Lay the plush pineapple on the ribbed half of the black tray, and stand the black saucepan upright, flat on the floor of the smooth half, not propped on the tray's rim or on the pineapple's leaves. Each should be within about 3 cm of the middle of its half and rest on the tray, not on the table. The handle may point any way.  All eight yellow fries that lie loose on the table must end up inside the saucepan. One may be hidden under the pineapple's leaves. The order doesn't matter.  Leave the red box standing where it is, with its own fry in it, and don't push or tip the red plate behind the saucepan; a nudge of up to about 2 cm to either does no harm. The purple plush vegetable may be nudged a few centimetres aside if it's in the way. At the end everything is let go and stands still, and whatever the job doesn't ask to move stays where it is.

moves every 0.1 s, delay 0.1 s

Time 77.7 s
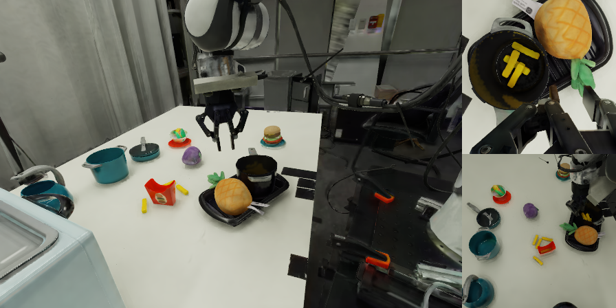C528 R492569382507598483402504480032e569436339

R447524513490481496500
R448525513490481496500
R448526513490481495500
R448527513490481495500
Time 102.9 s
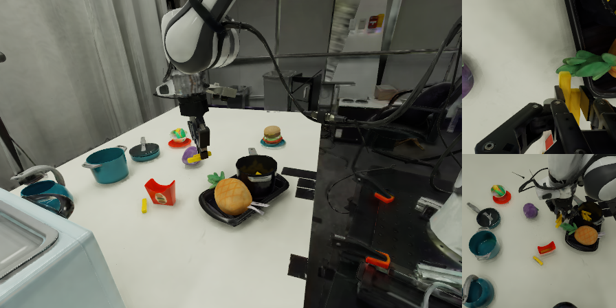C528 R477577388507599491539489409022e562445351

R533487488497509502490
R536487488497510502490
R527490490498508502490
R531490490498508503490
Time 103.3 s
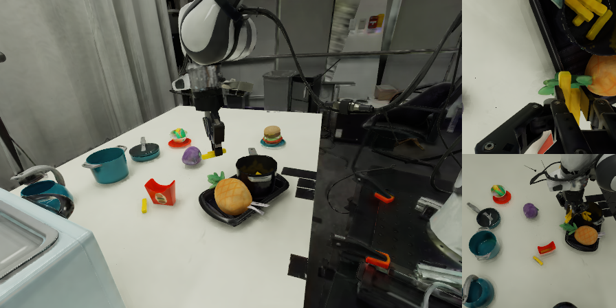C528 R488574386508599487532486406022e568439348

R534491489498509503490
R526493491498508503490
R531494491498508503490
R534495491498509503490
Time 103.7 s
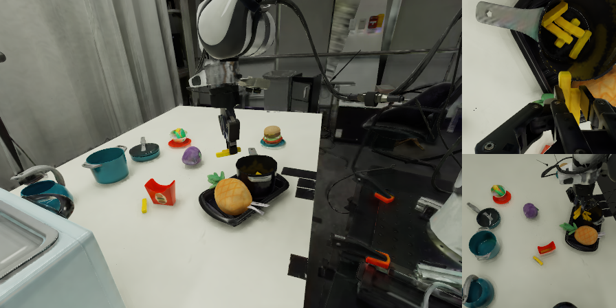C528 R498572384507599485525483405022e574435345

R539502489497510503490
R542508489497510503490
R533521489497510503490
R522529491498509503490
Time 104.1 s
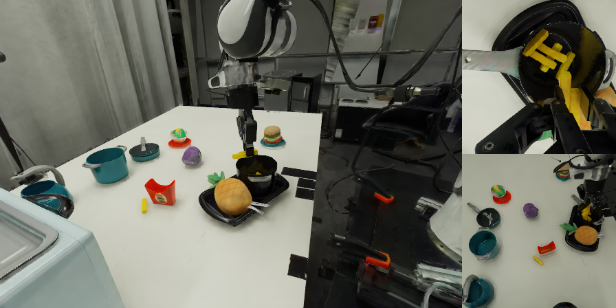C528 R510574381506598480515480403022e579432343

R510525494498506503490
R502526496499504503490
R496525499499503503490
R494526500500502503490
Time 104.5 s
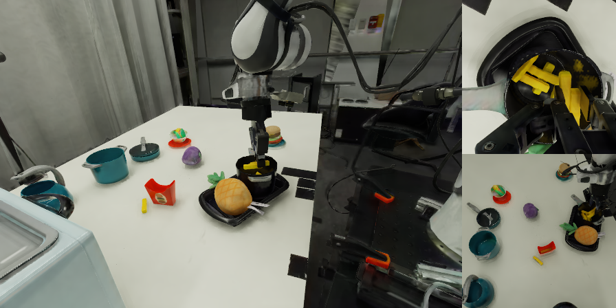C528 R516581378505598478509478403022e579432344

R493525500500502503490
R493520501
R492517500
R492514500
